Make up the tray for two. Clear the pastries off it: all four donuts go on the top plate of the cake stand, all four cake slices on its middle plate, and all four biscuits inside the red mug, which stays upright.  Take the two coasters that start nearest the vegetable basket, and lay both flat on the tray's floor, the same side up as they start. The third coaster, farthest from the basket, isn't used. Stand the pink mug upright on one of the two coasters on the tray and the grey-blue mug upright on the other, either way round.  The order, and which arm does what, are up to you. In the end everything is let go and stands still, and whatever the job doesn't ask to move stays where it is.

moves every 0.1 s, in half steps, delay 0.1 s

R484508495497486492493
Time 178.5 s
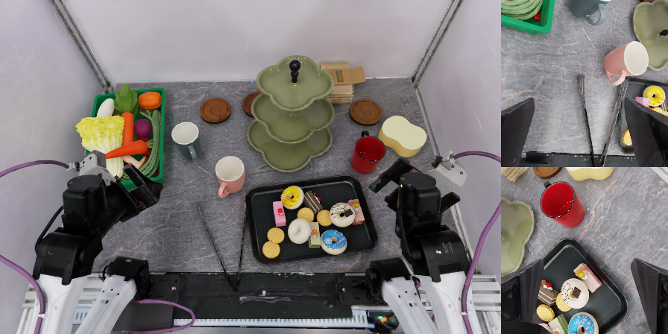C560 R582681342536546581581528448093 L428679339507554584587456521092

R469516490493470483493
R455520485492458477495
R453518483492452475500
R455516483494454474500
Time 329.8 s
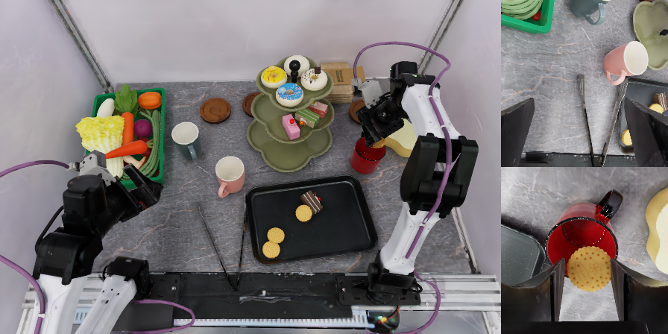C560 R579709393478594525582504557046 L429679339508555583587456521092

R491524509512500501490
R491526507512500501490
R492520503508500501490
R492518505508500501490
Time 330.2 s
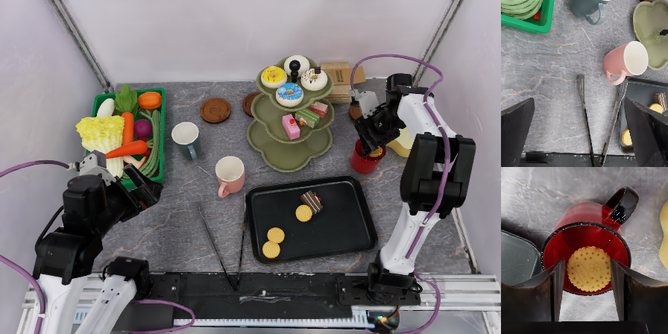C560 R579716391478594525582504557046 L429679339508555583587456521092

R491514507508500501490
R492516503508500501490
R492518501
R492518501
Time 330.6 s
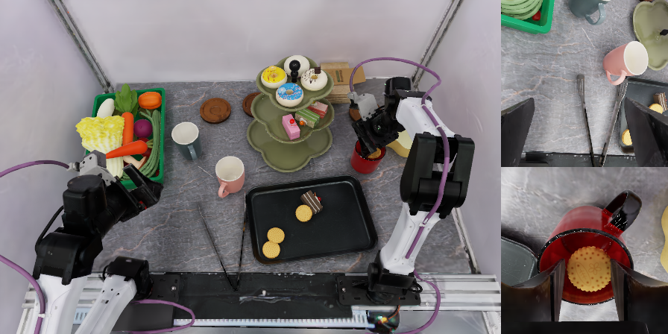C560 R578719392478594527582503557046 L429679339508555583587456521092

R492518501
R494516502
R494516500
R494514498
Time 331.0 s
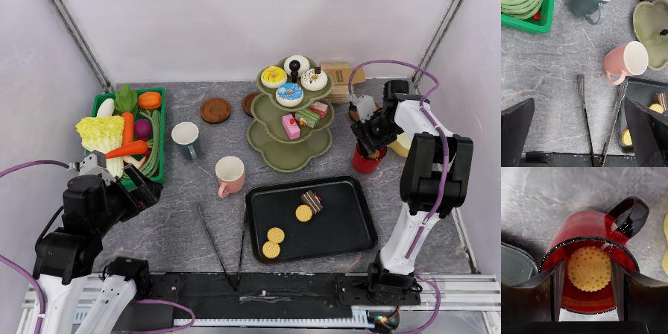C560 R578720392478594528582502557046 L429679339508555583587456521092

R494512498
R494510498
R494508498
R494508498
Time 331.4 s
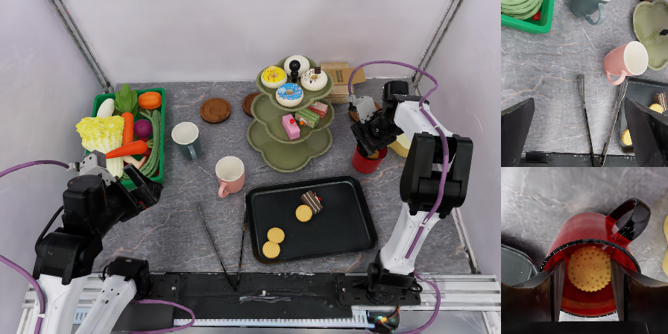C560 R578720393478593528582502557046 L429679339508555583587456521092

R494508498
R496508496
R498506496
R498506494
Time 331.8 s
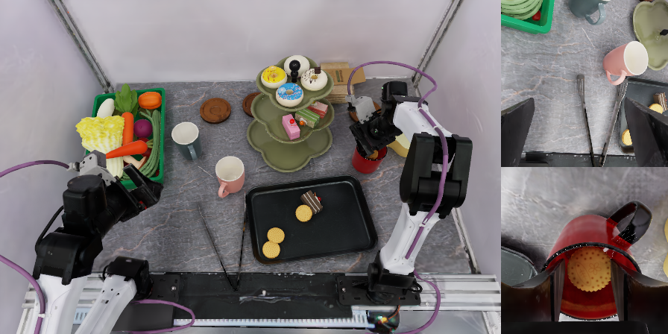C560 R578721393478593529582501557046 L429679339508555583587456521092

R498506494498500502514
R500504494498500502506
R500506494496500502505
R498508494
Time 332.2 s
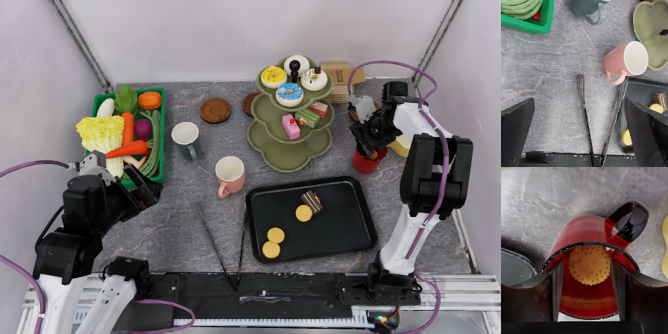C560 R578720393479593531582500557048 L429679339508555583587456521092

R499508492
R498508494
R498508494
R496508494
R496508494
R496506494
R496506494
R496506494
R498506494
R498506494
R498506494
R496506494
R496506494
R496506494
R496506494
R495492486492500501495
R496476476488500501495
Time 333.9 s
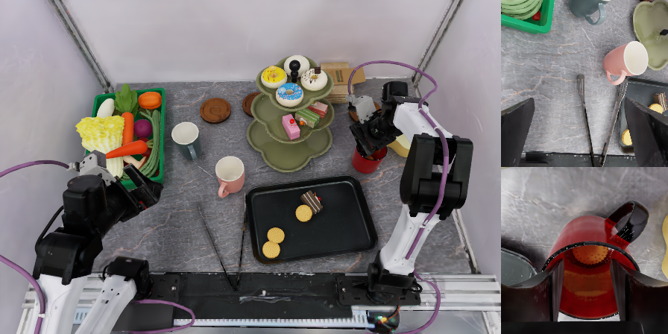C560 R578721393478593530582501557048 L429679339508555583587456521092

R496452474488500501500
R499422480492500501500
R502390506504500500500
R504368532518500499500
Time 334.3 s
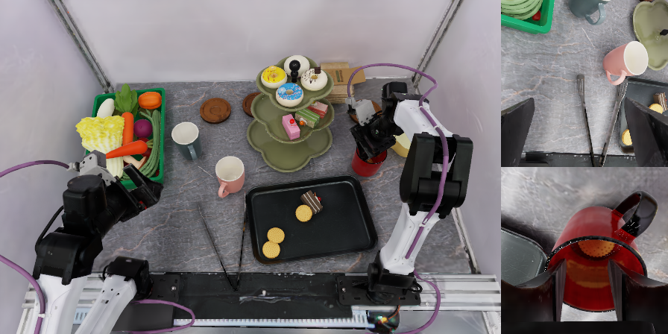C560 R577718388477595520582508556044 L429679339508555583587456521092

R500500500500500500500
R500500500500500500500
R499514492
R503478518508500499500
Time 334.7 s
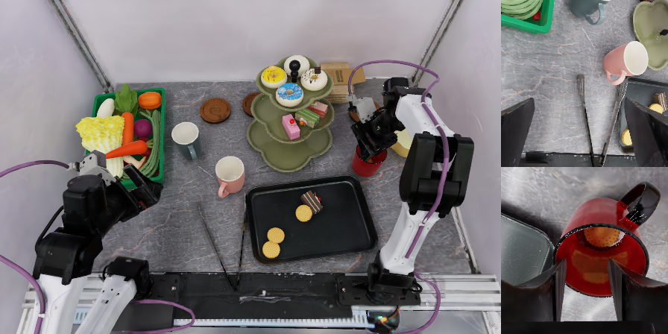C560 R576719386476596514582513556044 L429679339508555583587456521092

R504460526516500497500
R504458526516500497500
R504458526516500497500
R504442528522500497500
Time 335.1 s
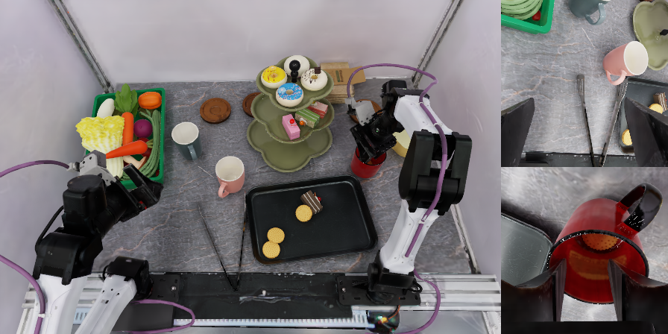C560 R576719386476596514582513556044 L429679339508555583587456521092

R506426528528500496500
R503418510524502496500
R500412494520502497500
R495400488506508498500
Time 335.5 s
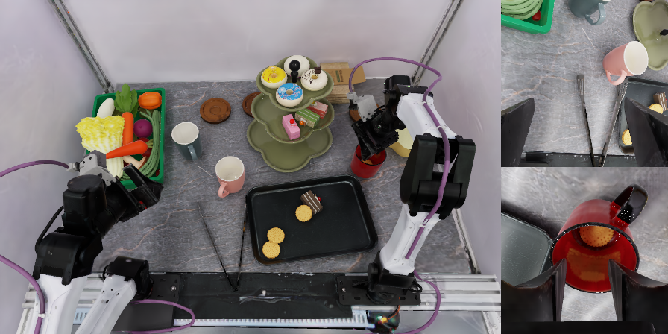C560 R577712387477595520582508556044 L429679339508555583587456521092

R491390489492514499500
R480408505502528500500
R469442510512538499500
R453492479514548497500
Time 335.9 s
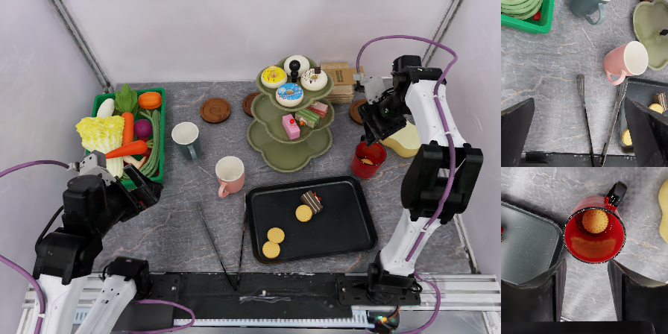C560 R575698388477594524587508549044 L429679339508555583587456521092

R450498469520554495500
R450490469531562492500
R455480481539566493500
R457486485539568493521
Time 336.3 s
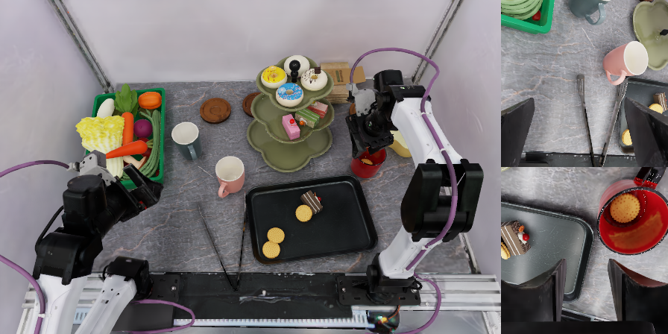C560 R565700377486594530595505529044 L429679339508555583587456521092

R459492485536570494521
R459496485534572494515
R461496485534574494500
R461496483536574494500
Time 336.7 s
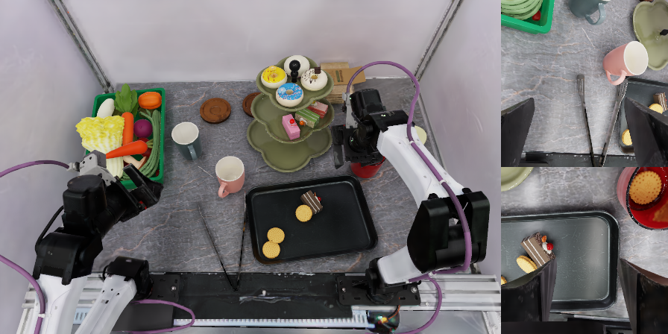C560 R556701369498591540600500504064 L429679339508555583587456521092

R465496482536574494500
R467496478537570492500
R469496478537568492500
R468496474535564492500
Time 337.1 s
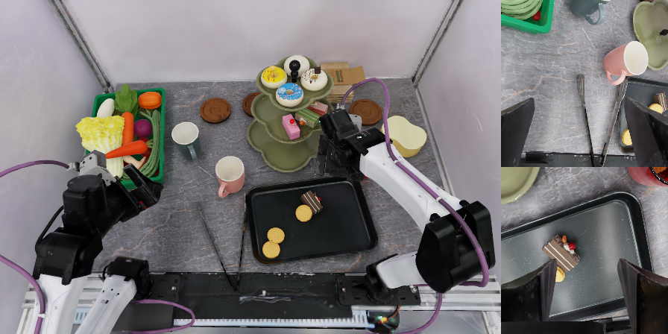C560 R547703363512587548598498479064 L429679339508555583587456521092

R468500468533562492500
R470502468531560492500
R472506470529560492500
R475504478531560492500
